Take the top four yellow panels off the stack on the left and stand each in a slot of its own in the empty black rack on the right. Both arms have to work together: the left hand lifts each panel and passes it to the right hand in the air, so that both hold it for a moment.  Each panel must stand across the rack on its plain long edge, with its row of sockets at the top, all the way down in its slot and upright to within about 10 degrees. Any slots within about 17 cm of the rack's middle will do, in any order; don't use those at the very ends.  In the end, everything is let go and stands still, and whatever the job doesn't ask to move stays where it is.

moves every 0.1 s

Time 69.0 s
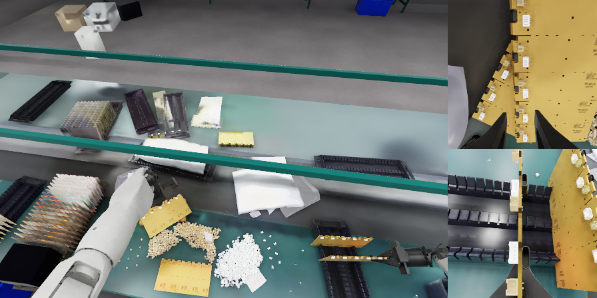C550 R629724302422562510502487599002e637630214 L422729362497600509556509418026e420639254 E500549

R500499502e495504499
R500499502e496504499
R498499502
hold
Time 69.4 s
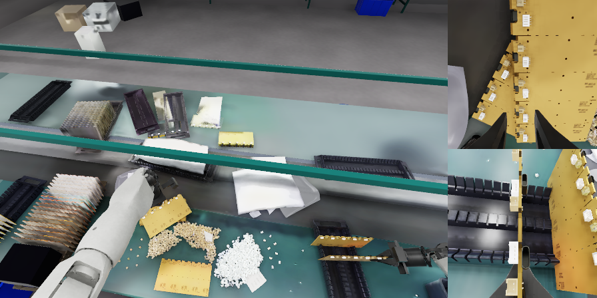C550 R628724303422562510502487599002e636631214 L422729362497600509556509418026e420639254 E500549

R501498502
hold
hold
hold
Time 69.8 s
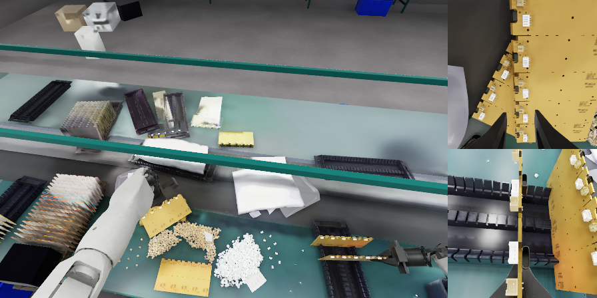C550 R629724303422562510502487599002e636631214 L422729362497600509556509418026e420639254 E500549

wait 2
R500502500500501500498
R499506500500502500498
R499509499
R498510500500502500498
R497510501
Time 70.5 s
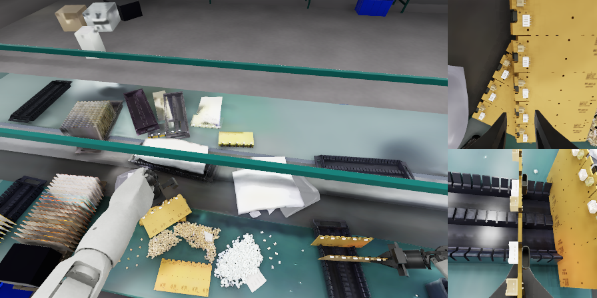C550 R629727302422562512505487599002e635632214 L422729362497600509556509418026e420639254 E500549

R497509502501502499498
R498508503
R498508503
R498505503500503499498
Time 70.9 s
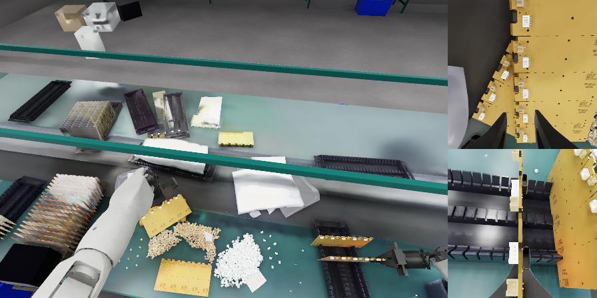C550 R629727302422561512504485599002e634633214 L422729362497600509556509418026e420639254 E500549

R498502502500503499498
R498500500500503499498
R498498501501503500498
R499499498
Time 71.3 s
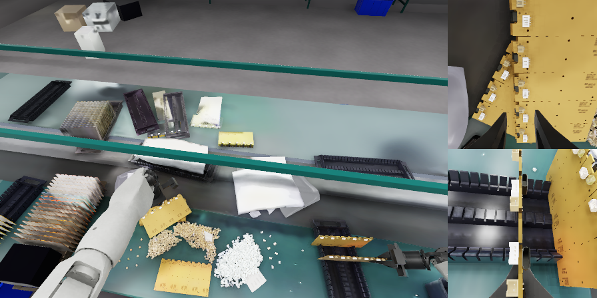C550 R629727302423562514506485599002e635632213 L422729362497600509556509418026e420639254 E500549

R499500496
R499502493
R500503492
R500503490
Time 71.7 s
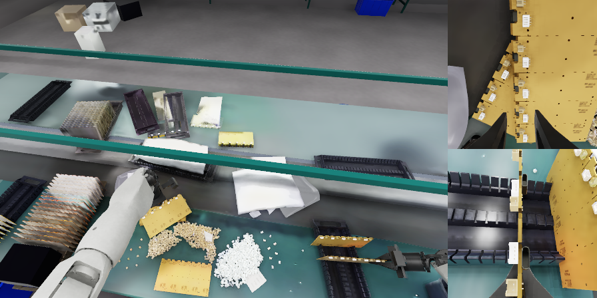C550 R628727301423562515507484598002e635632211 L422729362497600509556509418026e420639254 E500549

R500503489
R500504488
R500506486
R501506487
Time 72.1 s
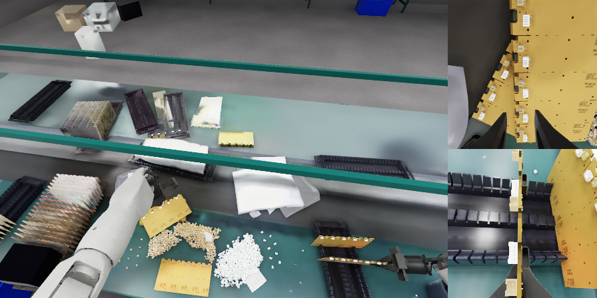C550 R629727300423561517509483598002e635632209 L422729362497600509556509418026e420639254 E500549

R500506488
R500506491e495504497
R500506493497499499498e494505499
R499508496496499499498
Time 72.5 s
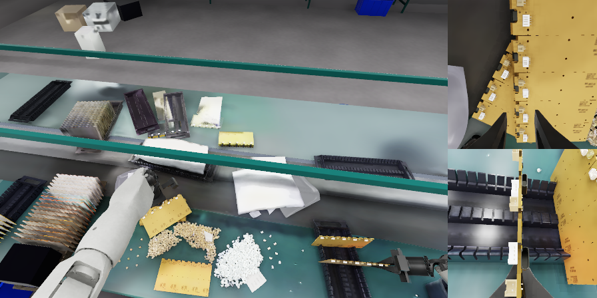C550 R630727299423561516507484598002e635632209 L422729362497600509556509418026e420639254 E500549

R498509502497499499498
R498509500497499499498
R498508500497498499498
R498505504497499499498
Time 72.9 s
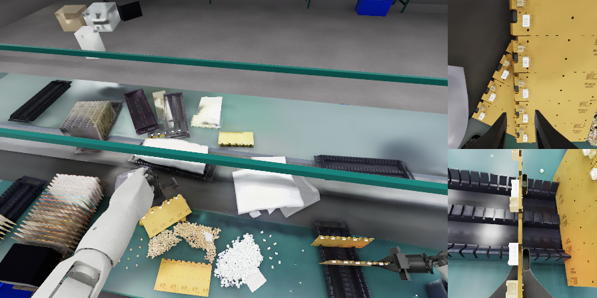C550 R630727299422561511504486599002e634633212 L422729362497600509556509418026e420639254 E500549

R498504503497499498498
R497503502497499497498
R497502503497502498498
R497501504497504498498
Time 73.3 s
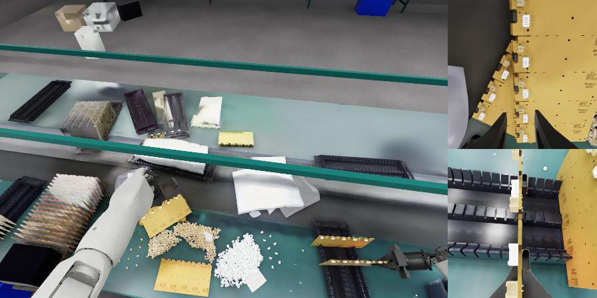C550 R630727300423564508502491600002e634633213 L422729362497600509556509418026e420639254 E500549

R498502503497504498498
R499503504498504498498
R498503504499503499498
R498503503
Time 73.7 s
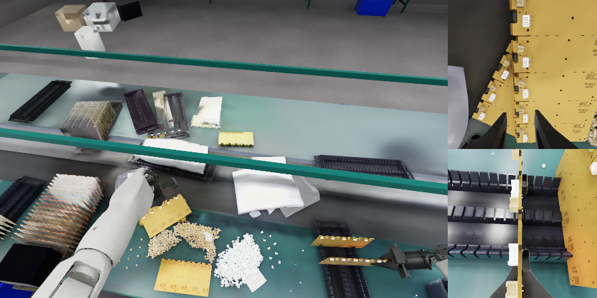C550 R629727300424565507504493600002e634632212 L422729362497600509556509418026e420639254 E500549

R498501503
R498501502
R500500500500500500498
hold
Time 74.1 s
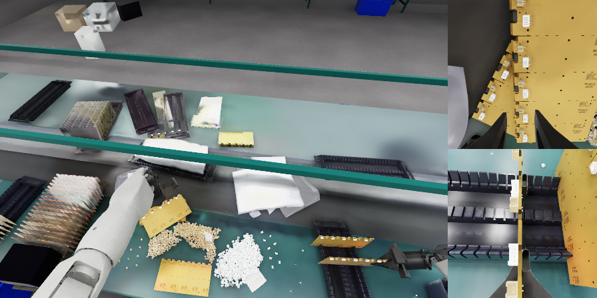C550 R629727300425565508505494600002e635632212 L422729362497600509556509418026e420639254 E500549

hold
R499501498
R499502498
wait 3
R499496504501500500498
R500492508503499501498
R500491507
R499491505
R501485510504501501498
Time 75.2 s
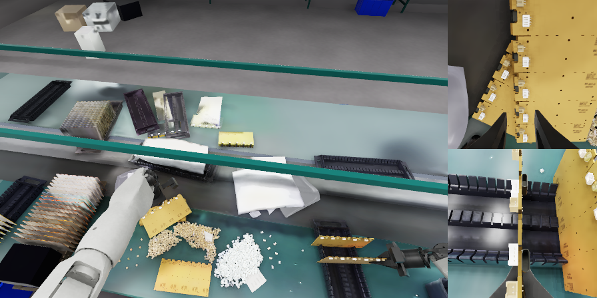C550 R628725302424564508503491600002e635632212 L422729362497600509556509418026e420639254 E500549

R505480513506502502498
R507486509504502502498
R505494503
R502501500
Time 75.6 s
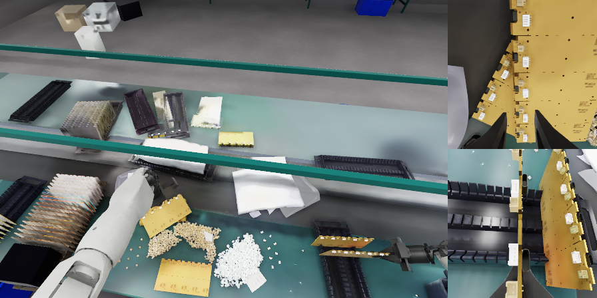C550 R629721305423563512505487599002e636631212 L422729362497600509556509418026e420639254 E500549

R501505497
R501508496
R500508496
R499507496
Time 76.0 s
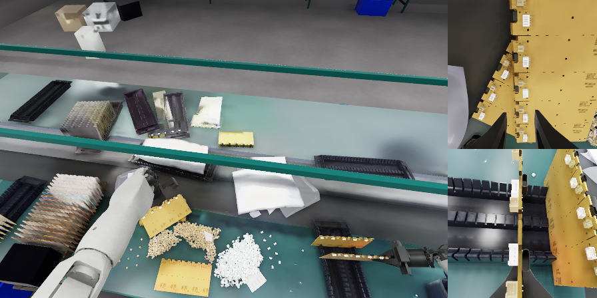C550 R630724302423562512505487599002e635632212 L422729362497600509556509418026e420639254 E500549

R500504499
R501502500
hold
R500499502
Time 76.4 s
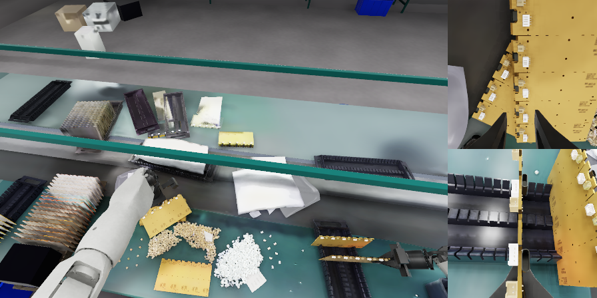C550 R630725302423562512505487599002e635632212 L422729362497600509556509418026e420639254 E500549

R500499502
R500499502
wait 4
R499501501
R498505502500500499498
R498507503
R497508503500500499498
R498508502
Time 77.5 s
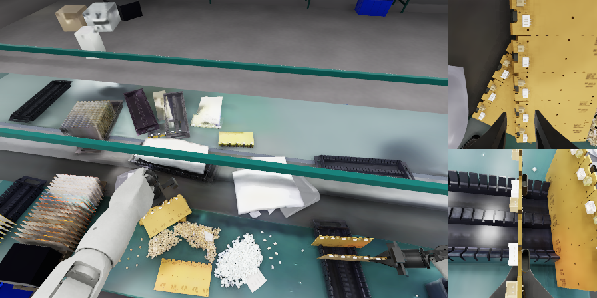C550 R629727303423563513505486599002e634633213 L422729362497600509556509418026e420639254 E500549

R498508502500500499498
R499506501
R499505501499502498498
R499503501499503499498
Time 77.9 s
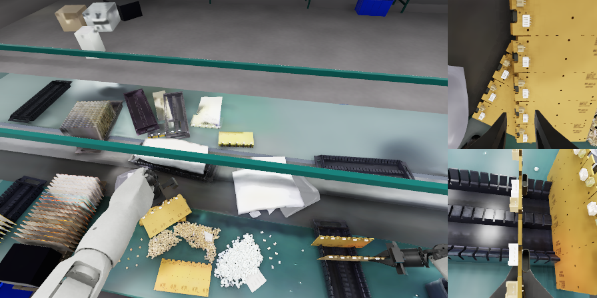C550 R629727303424564511503486599002e633633214 L422729362497600509556509418026e420639254 E500549

R499501501
R499500502
R500500502
hold
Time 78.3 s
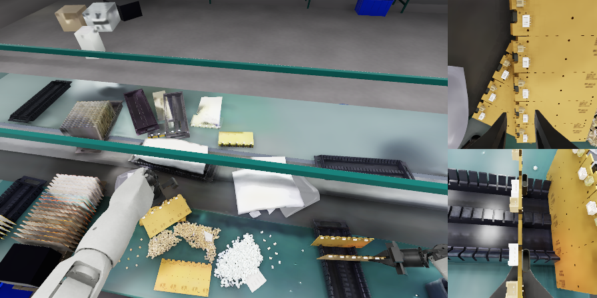C550 R629727303424564512504487599002e633633214 L422729362497600509556509418026e420639254 E500549

R500500502
R500500500500500500498
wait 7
R500500499
R500500498
R500500497
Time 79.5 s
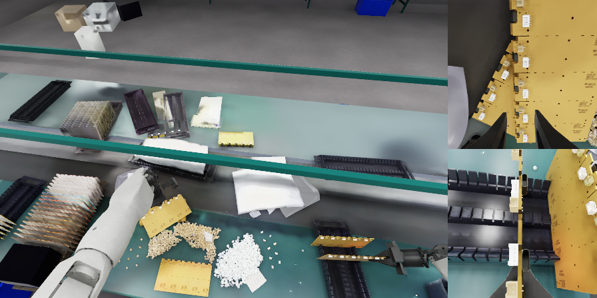C550 R629727303424564512505486599002e634633213 L422729362497600509556509418026e420639254 E500549

R500500496500501500498
R500500496
R500500494
R500501494500500500498
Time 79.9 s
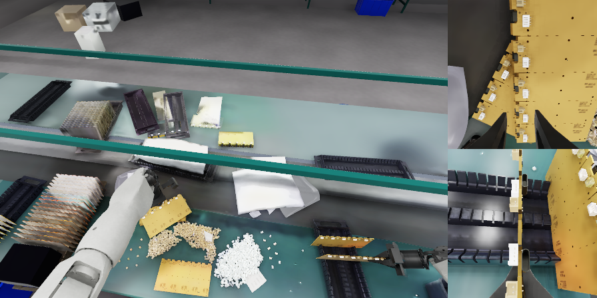C550 R628727303424564514506485599002e634633212 L422729362497600509556509418026e420639254 E500549

R500503494
R500503494
R501501494500500499498
R501501494
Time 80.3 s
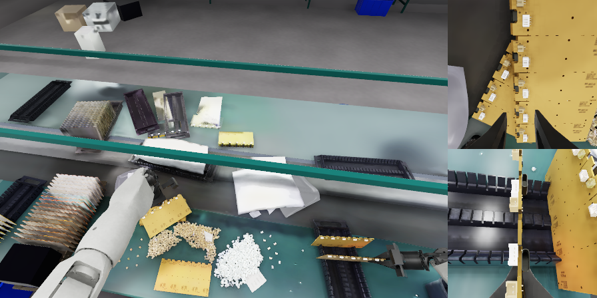C550 R628727302424563516507484598002e634633210 L422729362497600509556509418026e420639254 E500549

R501502491
R500502492499500500498
R500502492
R501503492
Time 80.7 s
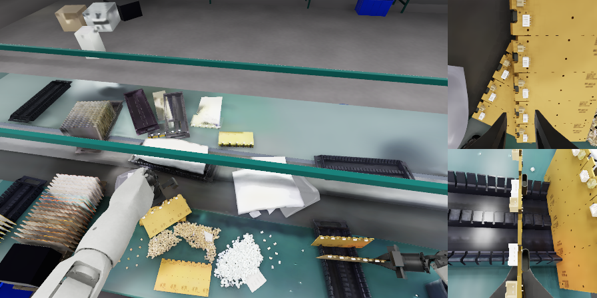C550 R628727302424563518509483598002e634633209 L422729362497600509556509418026e420639254 E500549

R501503493
R500502494
R500504494
R500500500500500500498
R500500500
hold
R501501498
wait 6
R500501498
R500502497
R500502497
R500502497500499500498
R500503497
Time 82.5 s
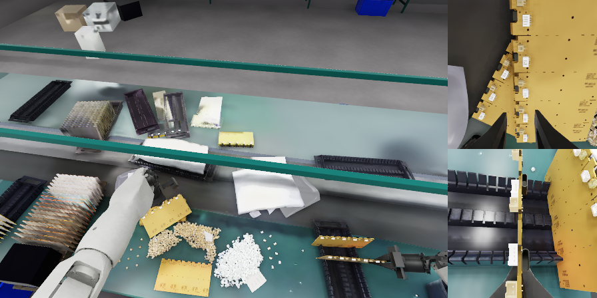C550 R628727301424563518508482598002e634633208 L422729362497600509556509418026e420639254 E500549

R500504496
R500503496
R500503496
R500503495
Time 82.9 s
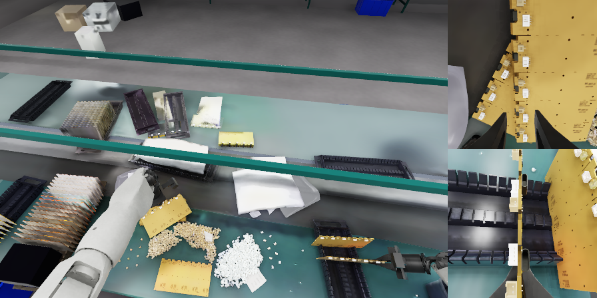C550 R628727301424563518508481598002e634633208 L422729362497600509556509418026e420639254 E500549

R500503494
R500503493
R500503492
R499503492
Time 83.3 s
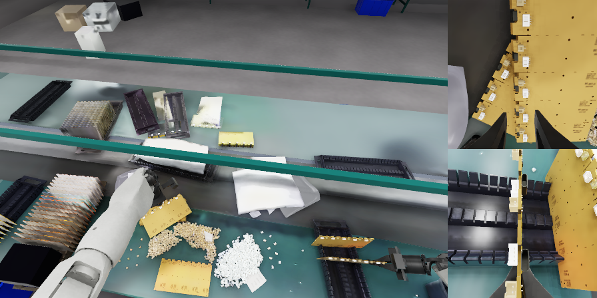C550 R628727301424562519508481598002e634633207 L422729362497600509556509418026e420639254 E500549

R499504493
R500503494
R500503494
R500503494
R499504495
R499504495
R500504495
R500500500500500500498
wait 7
R500501501499501500498
R500501502499502500498
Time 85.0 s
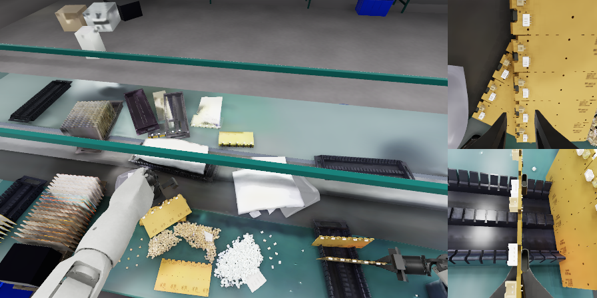C550 R628728300424563519509481598002e634633207 L422729362497600509556509418026e420639254 E500549

R500502504
R500503505498501500498
R500503506
R499502508498500500498
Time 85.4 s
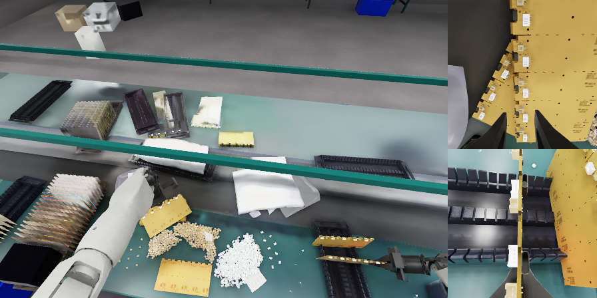C550 R629729301425563518510484598002e633633209 L422729362497600509556509418026e420639254 E500549

R499502508499499500498
R499500508499498500498
R498499509500498500498
R498499509500498500498
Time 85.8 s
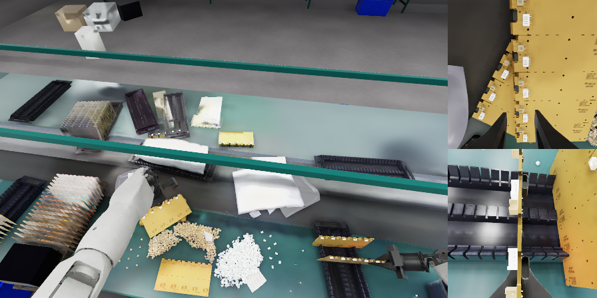C550 R629730301425564513507488599002e633634212 L422729362497600509556509418026e420639254 E500549

R498498508500500499498
R497499508
R498499507501503500498
R497499507501504500498
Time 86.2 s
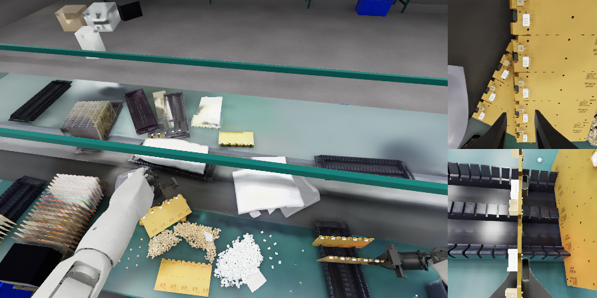C550 R629730302426566512506489599002e633634213 L422729362497600509556509418026e420639254 E500549

R497500507501503500498
R498502507500502500498
R497500507
R497499507
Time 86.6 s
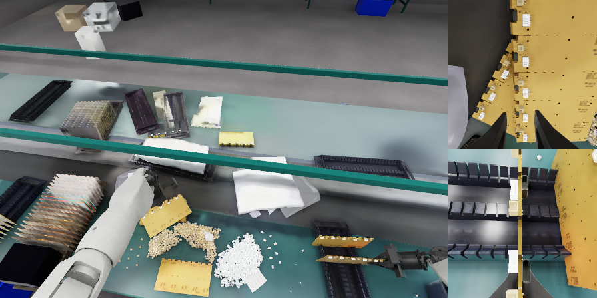C550 R629731302426567511507491599002e633634213 L422729362497600509556509418026e420639254 E500549

R497497507
R497498507
R500500500500500500498
hold
R499499502
R499499502
R499499502
R499499502
R499499502
R499499502
R499499502
R499499502
hold
R499500502499500498498 L500505500
R498500502498500496498 L500509499501500500500
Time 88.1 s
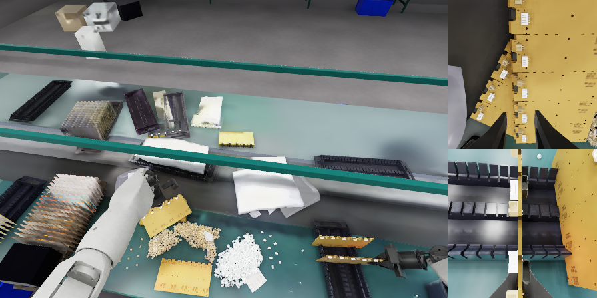C550 R629731302428568510507492599002e633634213 L422730361497600509556509418026e420640254 E500549

R498502502498499495498 L501513499
R498503502498500496498 L501514499502500499500
R499502504498500497498 L501514499
R500501504 L501513499
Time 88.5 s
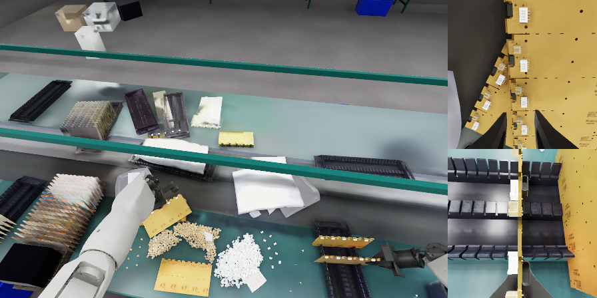C550 R628732302431572508506495600002e633633213 L422735361497599511555511417026e423641254 E500549

R500500504500500500527 L501512499
R501499504500500500527 L502509502
R501493504500500500521 L502506503
R500486505 L502503505
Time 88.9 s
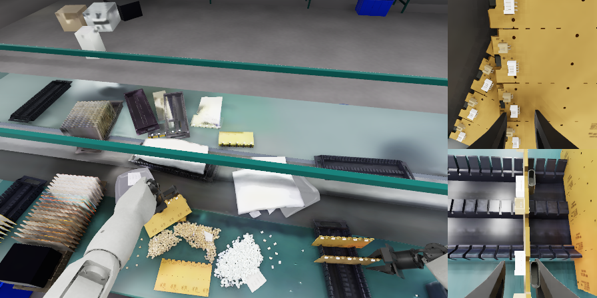C550 R627733301431572506506497600028e634633212 L422740359497599510555510417026e425641255 E500549

R501477505 L502501505
R503471503 L501502504
R506466503 L502502503
R505463503 L501501503
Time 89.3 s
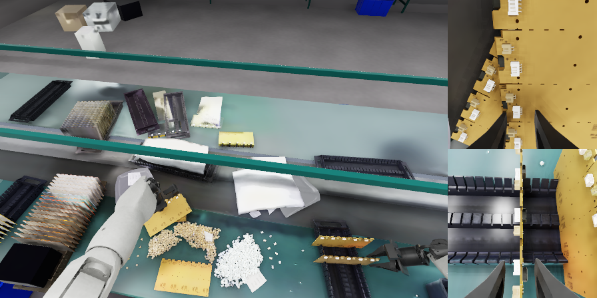C550 R626723301431572506506497600028e638629207 L422740361497599510556510418026e426640256 E500549

R503462503 L501500502502500500474
R502462502 L501500502502500500474
R496465503 L501501499500500500487
R490467504501500500500 L501502497499500500495
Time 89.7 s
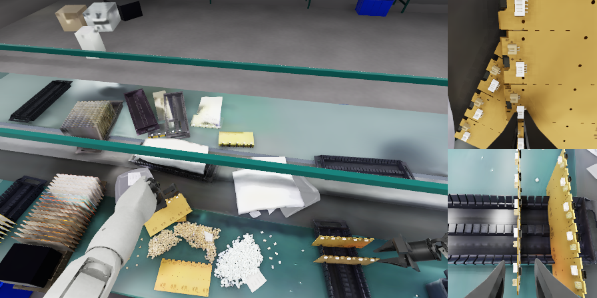C550 R625709302431572506506497600028e644623202 L421739362497599512556512418006e426641256 E500549

R479476506501501501500 L501499499500500500495
R472484508 L502498499500500500495
R467491510501502502500 L504490496501500500495
R465495510501502503500 L506482495503501500495
